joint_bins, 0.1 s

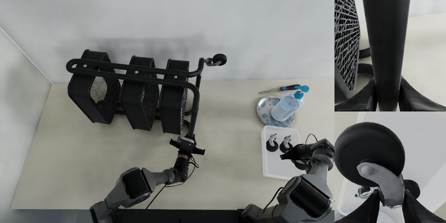R joints -45 97 -62 13 50 113, 263 -518 111, 23 -4 -97, -24 97 -9, 28. L joints -65 123 -61 -60 -50 32, 356 -69 82, 89 -29 -36, -32 -95 -3, 23. Camera 12 4 1034, 45 4 -89, 1 -100 -4

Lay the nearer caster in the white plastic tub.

127 131 125 128 132 129 0 128 128 128 128 128 128 0
